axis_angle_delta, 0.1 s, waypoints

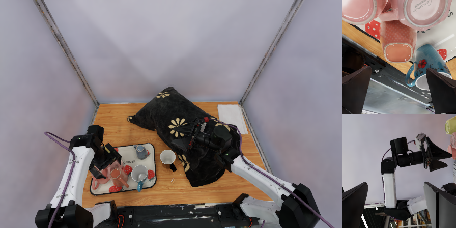R 268 -4 317, 46 89 -2, -18 7 -98, 80. L 183 307 155, 3 3 -100, 73 -68 0, 81. Camera -66 33 891, 62 -3 -79, -4 -100 1

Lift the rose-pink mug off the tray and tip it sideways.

right position: 0.0 0.0 0.0; rotation: 0.20 0.88 0.43 0.4; gripper: 8.0
left position: -0.6 -0.4 0.0; rotation: -0.62 0.67 -0.42 2.6; gripper: 8.2
